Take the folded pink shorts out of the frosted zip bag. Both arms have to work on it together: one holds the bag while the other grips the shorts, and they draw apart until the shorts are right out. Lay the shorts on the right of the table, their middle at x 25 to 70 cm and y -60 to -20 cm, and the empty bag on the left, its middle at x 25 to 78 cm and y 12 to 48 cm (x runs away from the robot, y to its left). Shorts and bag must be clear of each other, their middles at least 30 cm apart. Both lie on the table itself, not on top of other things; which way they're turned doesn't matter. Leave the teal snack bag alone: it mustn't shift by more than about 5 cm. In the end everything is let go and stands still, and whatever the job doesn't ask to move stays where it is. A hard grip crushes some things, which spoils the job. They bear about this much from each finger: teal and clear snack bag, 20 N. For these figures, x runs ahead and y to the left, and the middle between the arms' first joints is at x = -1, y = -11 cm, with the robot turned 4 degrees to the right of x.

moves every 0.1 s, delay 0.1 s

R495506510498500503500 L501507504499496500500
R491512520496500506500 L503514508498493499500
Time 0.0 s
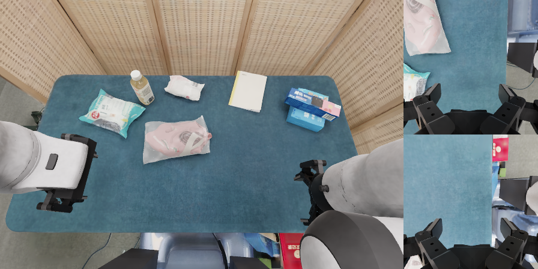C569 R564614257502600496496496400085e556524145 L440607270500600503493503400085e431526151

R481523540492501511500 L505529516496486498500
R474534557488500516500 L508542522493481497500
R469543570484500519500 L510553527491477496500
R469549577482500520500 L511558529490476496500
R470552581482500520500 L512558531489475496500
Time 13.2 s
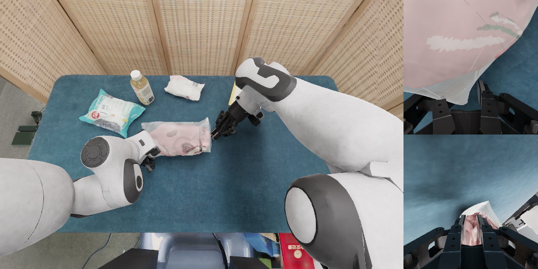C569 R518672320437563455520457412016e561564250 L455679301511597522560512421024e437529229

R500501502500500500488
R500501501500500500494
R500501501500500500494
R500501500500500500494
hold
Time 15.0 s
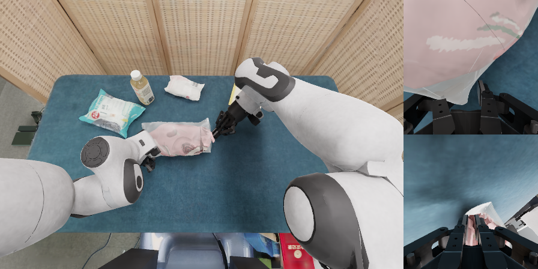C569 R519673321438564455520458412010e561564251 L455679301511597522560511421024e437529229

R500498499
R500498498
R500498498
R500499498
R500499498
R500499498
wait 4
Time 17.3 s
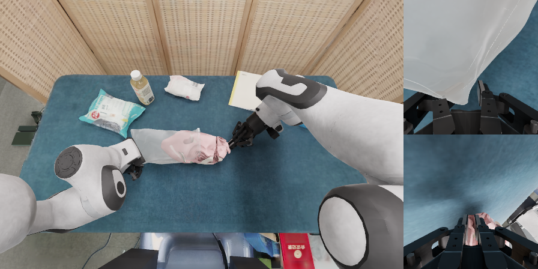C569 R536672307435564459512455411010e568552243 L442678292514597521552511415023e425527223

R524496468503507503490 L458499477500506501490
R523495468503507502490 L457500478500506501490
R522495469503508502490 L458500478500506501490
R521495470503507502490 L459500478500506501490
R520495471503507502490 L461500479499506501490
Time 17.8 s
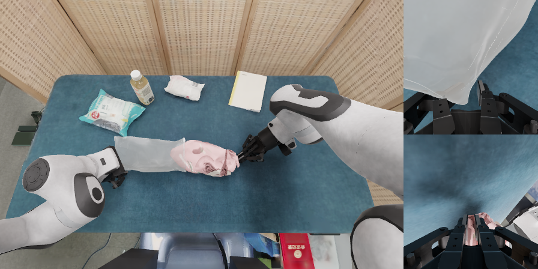C569 R544672293433564463506455411010e570544236 L427678286514597522547513413023e416526218

R520495474503506502490 L461501480499506500490
R520495476503506502490 L462501481498506500490
R521496479503506503490 L463501483497505500490
R521497482502506503490 L464501484495505500490
R522499488500505503490 L465501486491505500490
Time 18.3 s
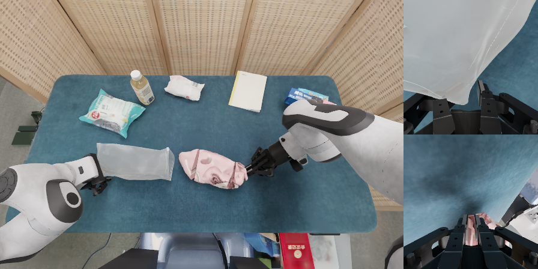C569 R550672282431564466502454411010e572539231 L414678281515597520543512410023e410526213

R523500494498505502490 L463500489488504501490
R524502500495504502490 L462499492483504502490
R526502503492503503490 L463497495480503503490
R529504506489502503490 L467497497478501504490
R533508511487501502490 L469497498477500504490
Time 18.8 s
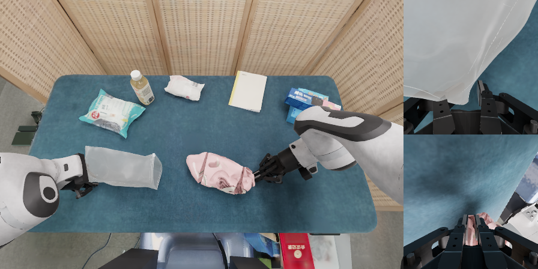C569 R557671277429561466498449414010e575540230 L402679277514599500537495407023e411525213

R537510515487500502490 L471499497478499504490
R539512516488500502490 L472502496480499503490
R537511515491500502490 L476506497485499501490
R535509513493500502490 L480510498489498500490
R529506511495499502490 L485513497492498499490
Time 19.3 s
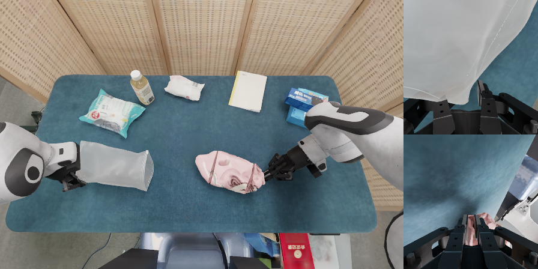C569 R567674279428556460497439421010e579545235 L394676277509598480536479409022e412526215

R523504509496499502490 L488513497493498499490
R517503508497499501490 L491512497494498499490
R513502508 L492510497495498500490
R511502507 L493509497496498500490
R511502507 L493509497496498500490
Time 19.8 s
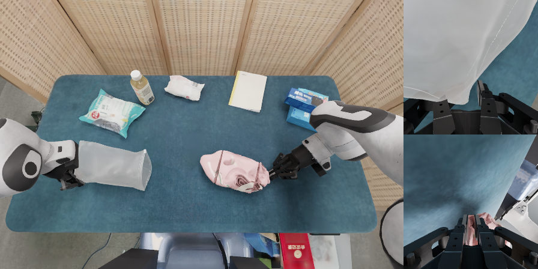C569 R570674280427555459497438421010e581548237 L393677277510597478536476410022e409528217

R511502507 L493509497496498500490
R511502507 L494508498497499500490
R510502507 L496507499
R508502508 L498504500
R505501507
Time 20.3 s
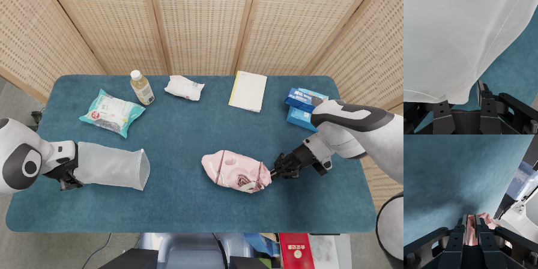C569 R572675280427554457498436423010e582550238 L391680276510596475537473411022e407529219

R503499505
R501498502 L500498500
R499497500 L500498500
R499498499 L500498500
R499498498 L500498500
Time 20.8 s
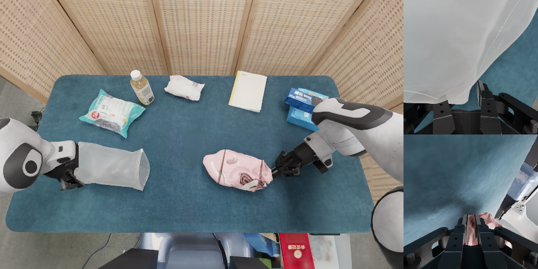C569 R573675282427554457499437423010e582551239 L391680276510596474538473412022e407530219

R499498498 L500498500
R499498498 L500498500
R499498498 L500498499
R499498498 L500498499
R499498498 L500498499
R499498498 L500498499
R499498498 L500498499
R498498498 L500498499
R499499498 L500498499
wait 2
L501500498
L501500498
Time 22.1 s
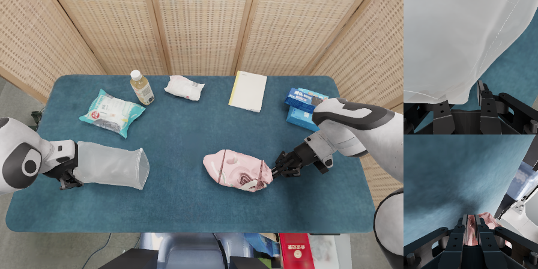C569 R573674281427554457499436423010e582551238 L390679276509596475538473411022e407529219

L501500498
L501500498
R500501501500500500514 L501500499500500500514
R500501501500500500508
R500501501500500500508
L500500501500500500496
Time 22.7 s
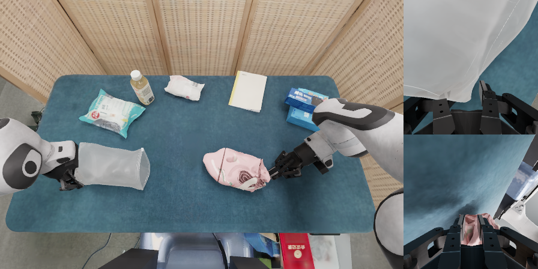C569 R573674281427553457499436423018e582551238 L391679276509596474538473411036e407529219

L500500501500500500490
L500500500500500500490
hold
hold
hold
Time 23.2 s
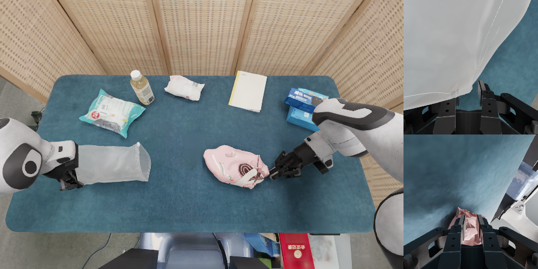C569 R573674281427553457499436423018e582551238 L391679276509596475538473411026e407529219

hold
hold
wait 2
R500501501500500500512 L500500500500500500517
R500501501500500500512 L500500500500500500517
R500501501500500500510 L500500500500500500517
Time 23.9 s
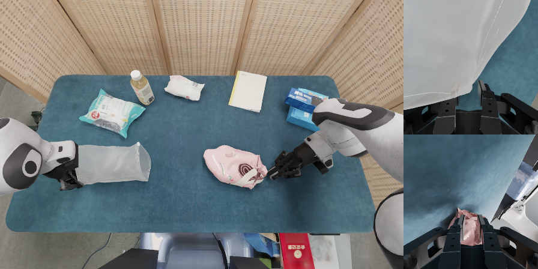C569 R572674281427553457499436423030e582551238 L391679276509596475538473411039e407529219

hold
hold
hold
hold
hold
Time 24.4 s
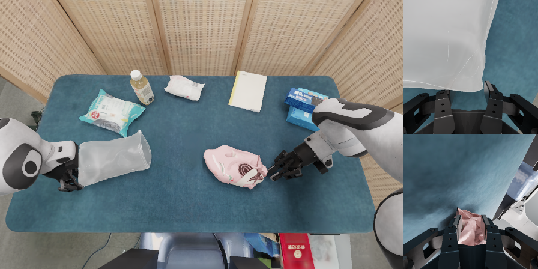C569 R572674281427554457499437423030e582551238 L391679276509596474538473411044e407529219

hold
hold
hold
R500501501500500500508 L500500500500500500512
R500501501500500500508 L500500500500500500512
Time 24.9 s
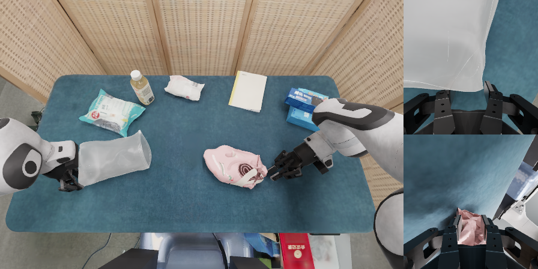C569 R572674281427554457499436423031e582551238 L391679276509596474538473411044e407529219

R500501501500500500507 L500500500500500500511
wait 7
R502498501 L498500498
R504495502 L495499496
R511486506500500500515 L485496489500500500515
R518477510500500500515 L477494482500500499515
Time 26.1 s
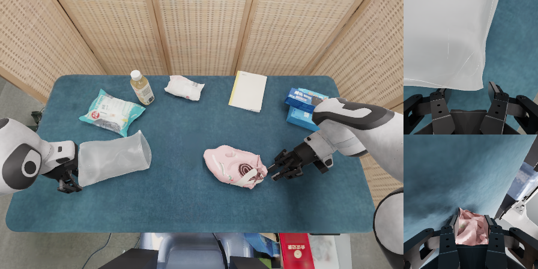C569 R573674283427554458498437422040e583551238 L390679275509596474539473412056e408529218

R522465508499500501524 L473483479500501499523
R523455505499500501513 L473473477500501499510
R519444496499499500521 L480457481500501498511
R514436488500499500512 L488443484
R508436484500499500518 L494441489500501498506
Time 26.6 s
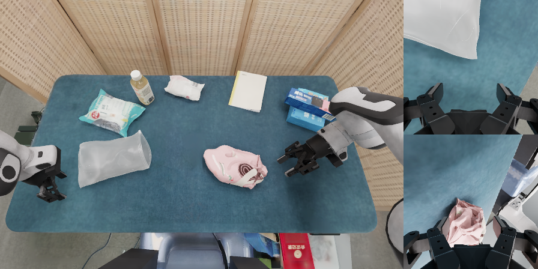C569 R581662286427554458498437423074e584548235 L380670269509596475539473412082e412525212

R504440482500499500508 L498445491
R501455482500500500508 L502460492
R498468482 L505474493500501497500
R496482483 L506488495500501496500
R495490484 L507497497500501495500
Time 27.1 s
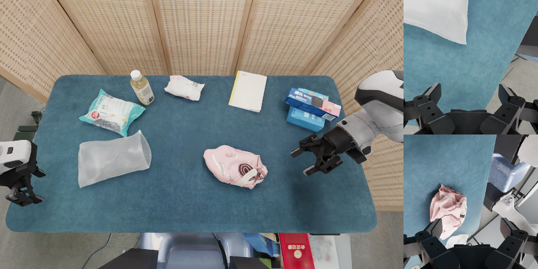C569 R584646284427555459498438422085e583541229 L377654267505597475540475412085e423520204

R495493485 L507501498500501495500
R496494486 L507502499500501495500
R497493489 L506501499500501495500
R498493493 L506501500500501495500
R498494496 L504501500500501496500
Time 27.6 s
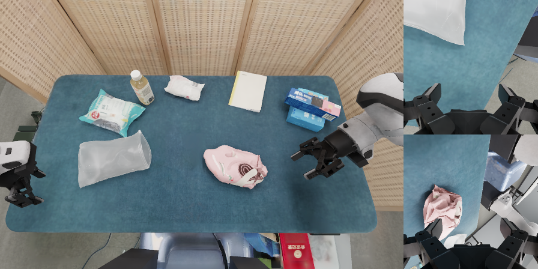C569 R583645281426553458498436423085e583540227 L378654267507597475539474412085e424520203

R498497499 L502500500
hold
R500503501
R501504501
R502504501 L499500502
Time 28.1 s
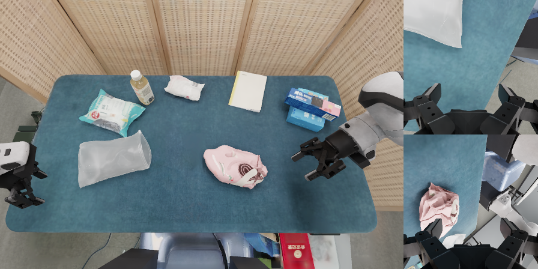C569 R582644280427554458498437423085e581538226 L379654266509596475538473411085e423520203

R502504502 L499500502
R502503502 L499500502
R502503502 L499500502
R501503502
R501503503
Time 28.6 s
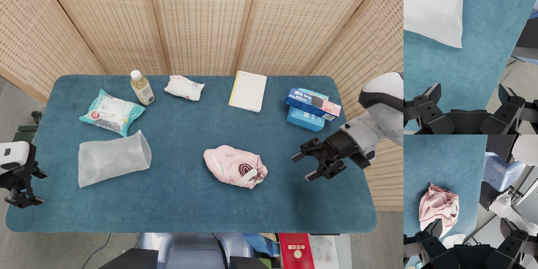C569 R582644280427554458499437422085e581538226 L379654267509596475538473411085e423520203

R501503503
R501502503
R501501503
R501500504
R501499503
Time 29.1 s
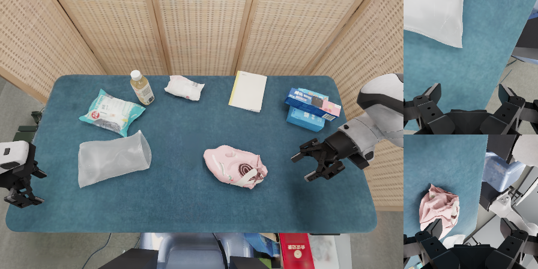C569 R582645280427553458499437422085e582538226 L379654267509596475538473411085e423520203

R501499503
R500499502
hold
hold
hold
